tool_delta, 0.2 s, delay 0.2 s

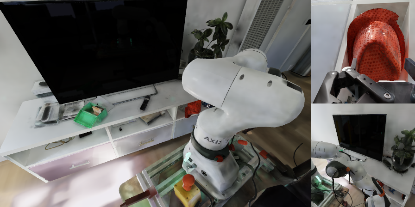R 393 793 763, -83 27 49, -23 -96 14, 87. Camera 898, 0 68 73, 100 0 0

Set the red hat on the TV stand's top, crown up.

R505498536501503499500
